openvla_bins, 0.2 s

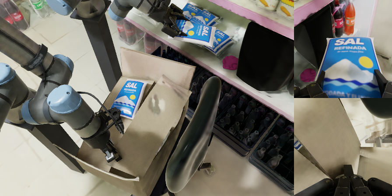R -97 197 869, 39 65 65, 35 55 -76, 0. L 161 -276 1054, 85 43 31, -25 83 -50, 73. Camera 1222, -9 -53 -84

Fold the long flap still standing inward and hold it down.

125 130 133 125 122 122 1 116 142 90 134 150 166 110
